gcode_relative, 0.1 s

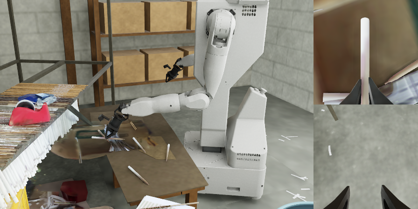R 363 -755 135, 52 -27 -81, -46 -89 0, 41. L 634 248 59, 54 7 -84, 9 -100 -2, 9. Base. Camera 121 1944 900, 12 -93 -34, -99 -12 0

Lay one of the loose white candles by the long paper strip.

T1 G91 G1 X0.0 Y0.0 Z0.0 A0.0 B0.0 C0.0 S42.1
T2 G91 G1 X12.7 Y-2.4 Z-0.7 A-0.8 B-0.2 C1.9 S0.0
